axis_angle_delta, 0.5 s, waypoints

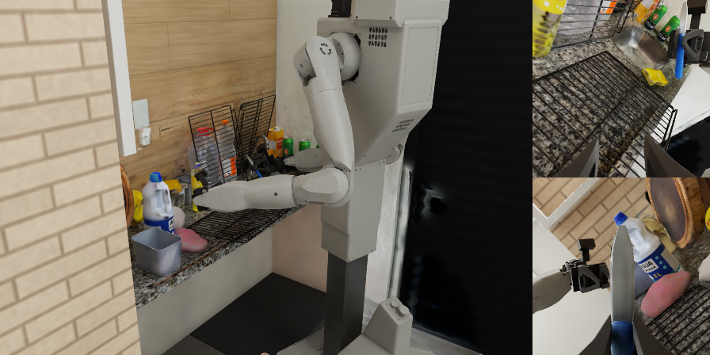R 383 197 209, -9 99 14, 73 16 -66, 12. L 256 439 189, 65 -70 -30, -49 -69 54, 32. Base. Camera -1157 1264 850, 76 -56 -34, -59 -81 0

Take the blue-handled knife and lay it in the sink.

right position: 3.9 -14.6 -0.7; rotation: -0.85 -0.21 -0.48 32.0; gripper: 0.0
left position: -3.8 8.2 0.6; rotation: 0.85 0.52 0.11 30.2; gripper: 3.4
base: 0.0 0.0 0.0
